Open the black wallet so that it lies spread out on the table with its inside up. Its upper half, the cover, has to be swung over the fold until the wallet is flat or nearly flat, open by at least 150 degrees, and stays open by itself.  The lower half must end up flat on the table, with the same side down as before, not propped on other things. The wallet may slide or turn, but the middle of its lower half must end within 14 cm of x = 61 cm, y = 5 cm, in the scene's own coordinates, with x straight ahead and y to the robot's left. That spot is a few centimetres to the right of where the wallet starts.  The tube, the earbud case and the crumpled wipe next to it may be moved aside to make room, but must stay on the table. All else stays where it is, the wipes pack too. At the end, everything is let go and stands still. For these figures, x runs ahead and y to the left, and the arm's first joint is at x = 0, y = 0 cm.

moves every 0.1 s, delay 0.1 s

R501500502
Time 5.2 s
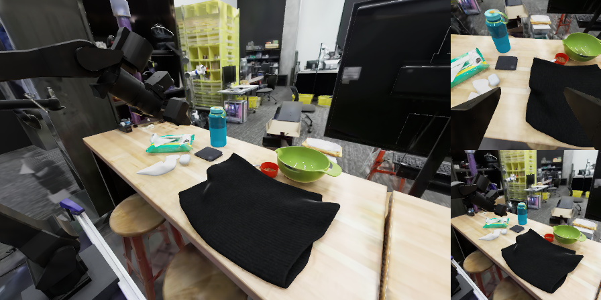C528 R465544373542566562582502443086

R505501507500503502500
R509503516500505505500
R514505525501508508500
R517509532501510509500
R519514539501512510500
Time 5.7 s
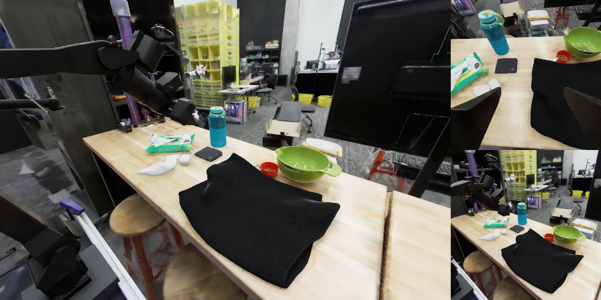C528 R471547385542570557574511433086

R520519545501513511500
R521525550501514511500
R519532552501515511500
R517538553501516510500
R514544552502517509500
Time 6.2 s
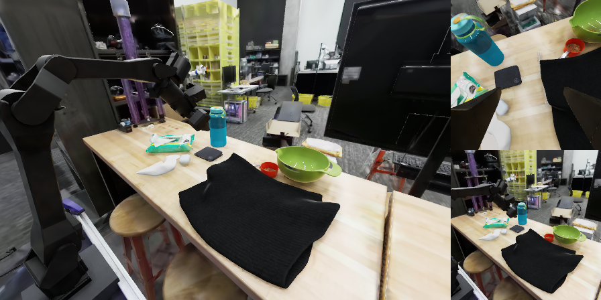C528 R479561407542577548554521418086

R510550550502517508500
R507553546501516507500
R504552541501515506500
R501550535501514505500
R499546528501512504500
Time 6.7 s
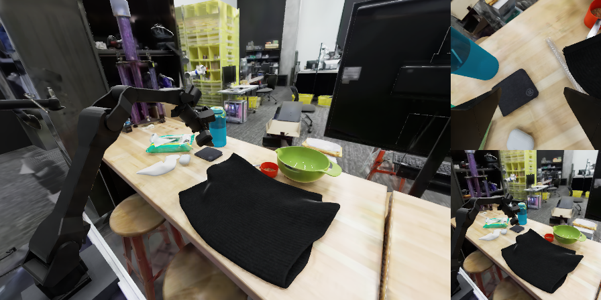C528 R481588429545582536527526407086

R498538521501510503500
R498529515501507502500
R499517508501504501500
R500507503
hold
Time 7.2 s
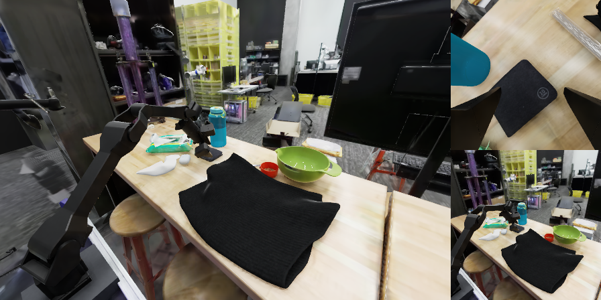C528 R480601435547582532516528405086

hold
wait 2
R500506500
R499512500
R499516500
R500510500
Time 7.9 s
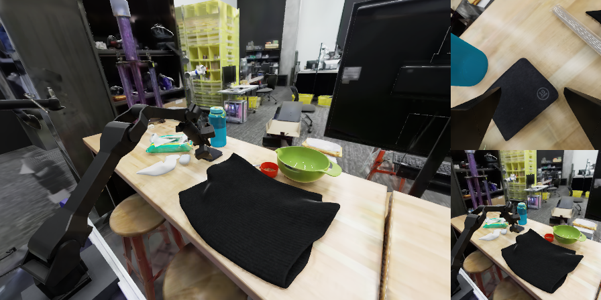C528 R480605435547582532516528405086

R500507500
R501508501
R500507502
R500504503
R500502504
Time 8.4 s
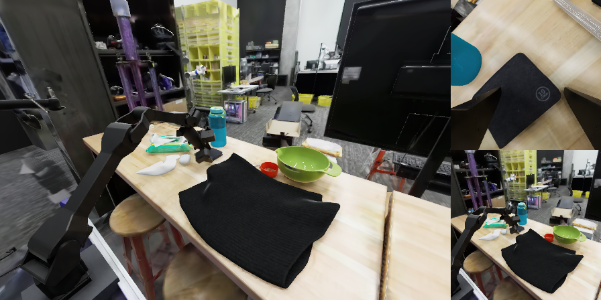C528 R480608436547582532516528405086

R499501506
R498497506
R499492505
R497486505500497499500
R494482506500494498500
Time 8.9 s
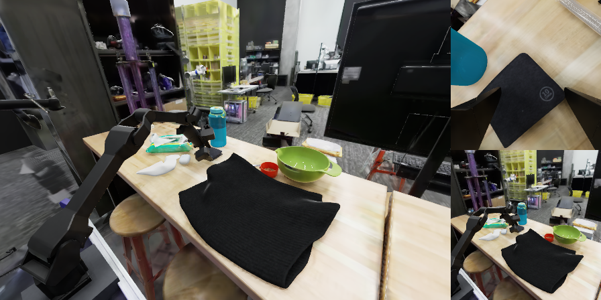C528 R479605438547582532516528405086

R491479506501489496500
R488476507501486494500
R485476508500484493500
R483476508498484493500
R481478509498484493500
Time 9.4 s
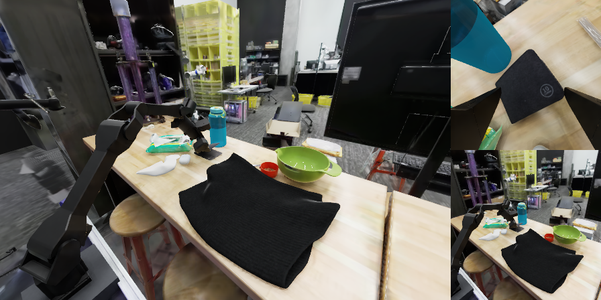C528 R473594442545578543541525412086

R480478510498485492500
R479481510498485492500
R478483510498484492500
R484489508499487493500
R489493506500491495500
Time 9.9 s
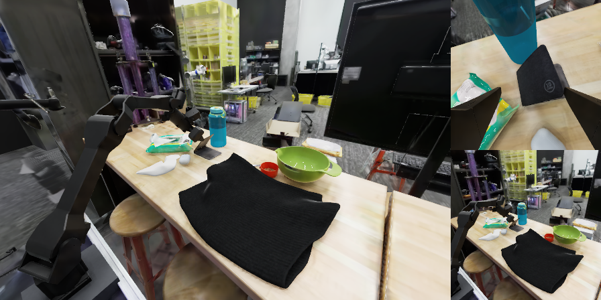C528 R463586447541574553566516426086

R492495506500494497500
R493496505500494497500
R493496505500494497500
R495499503500496498500
R497500504500497498500
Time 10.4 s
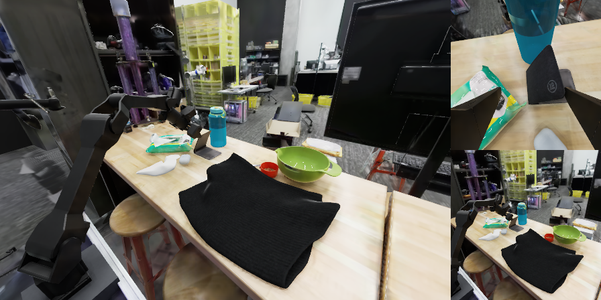C528 R460584449539572557573513433086

R499502505500497498500
R499503505500497499500
R500502505500497499500
R500501504
R500502504500498499500
